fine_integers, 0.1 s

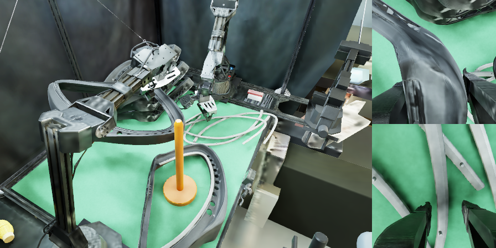R -50 -234 22, 0 0 -100, 72 -69 0, 27. L 77 -26 235, 45 -22 -87, -38 -93 5, 47. Camera -335 523 723, 34 -65 -68, -89 -47 1
-5005,-23419,2241,28855,12374,-48,2654,7700,-2574,23514,28544,-5386,7488,4658

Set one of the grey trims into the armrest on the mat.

-5004,-23417,1772,28799,12523,-56,2638,11172,188,21713,29368,-3394,8098,197
